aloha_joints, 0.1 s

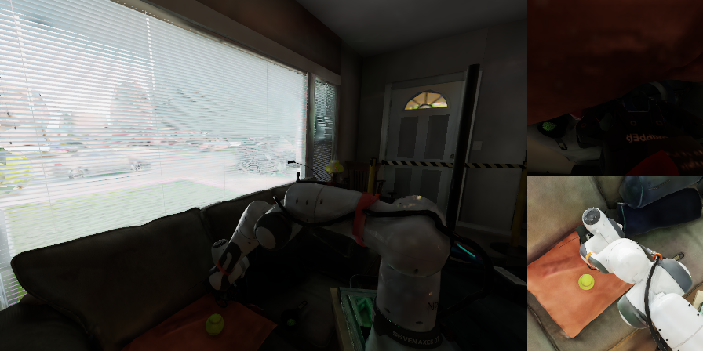R joints -28 86 -11 -62 0 146 101, 529 -433 43, -13 -15 -98, 75 -66 0, 54. Camera 245 458 833, 15 -97 -17, -99 -15 -1
[-0.497, 1.504, -0.190, -1.078, 0.002, 2.544, 1.765, 0.62]

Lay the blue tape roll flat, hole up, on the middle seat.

[-0.496, 1.494, -0.189, -1.095, 0.006, 2.547, 1.761, 0.57]
